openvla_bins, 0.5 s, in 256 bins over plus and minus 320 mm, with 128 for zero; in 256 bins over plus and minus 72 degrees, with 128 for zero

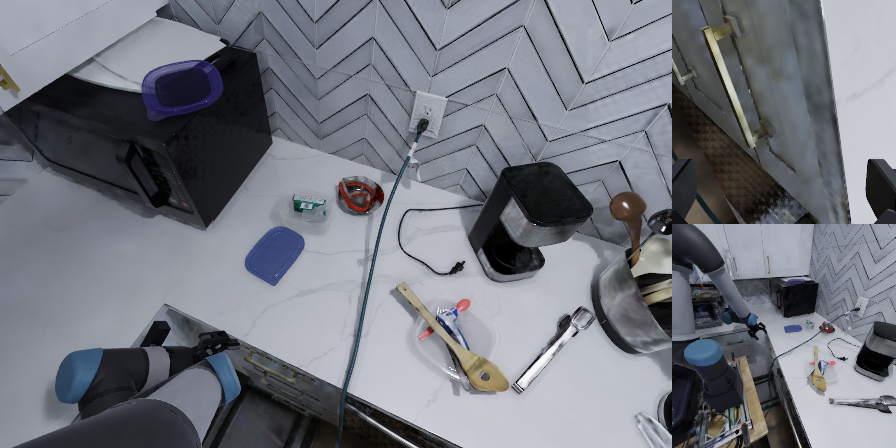R -236 297 783, 56 23 80, 52 -85 -11, 85. Camera 827, 0 -59 -81

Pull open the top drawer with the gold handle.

118 139 127 129 124 112 255
